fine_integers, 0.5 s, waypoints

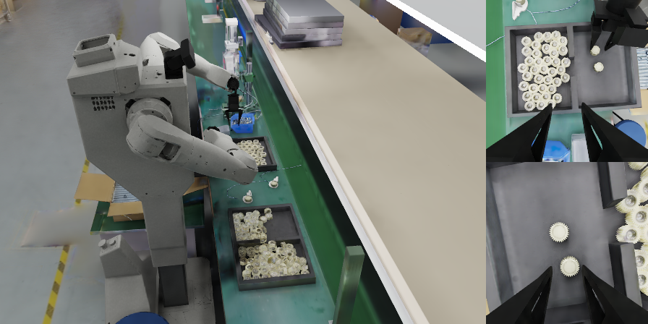R 256 394 39, 6 37 -93, 98 -17 -1, 46. L 373 550 156, -5 -46 -89, -100 9 1, 47. Camera 130 -1469 1299, 12 82 -56, 99 -14 0
25604,39396,3851,-21896,-18341,-4234,4625,37337,54971,15604,18503,-20277,4457,4666

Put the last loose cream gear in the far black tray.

28401,34833,11267,-21981,-18349,-4273,4684,37317,55016,15623,18500,-20380,4354,4674
